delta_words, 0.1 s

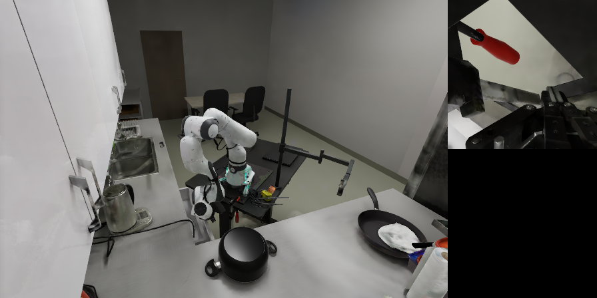R -86 1048 1117, 11 74 67, 57 51 -65, 0. Camera 967, 0 45 89, 100 0 0

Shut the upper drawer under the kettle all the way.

R right 1 up 6 away 2 tipaway 0 close 1
